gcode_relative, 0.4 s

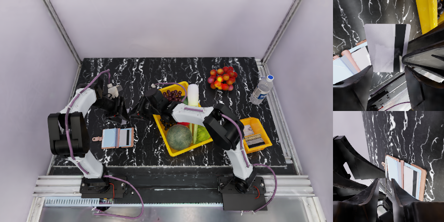R 309 191 110, 35 78 -52, -5 -54 -84, 18. L 285 231 102, 11 -55 -83, -11 -83 54, 52. Camera -172 14 963, 50 1 -86, 0 -100 -1

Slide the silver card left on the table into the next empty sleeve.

T1 G91 G1 X0.1 Y0.3 Z-1.6 A-0.2 B-0.1 C0.1 S16.4
T2 G91 G1 X0.0 Y0.3 Z-0.2 A0.1 B0.0 C0.0 S46.3
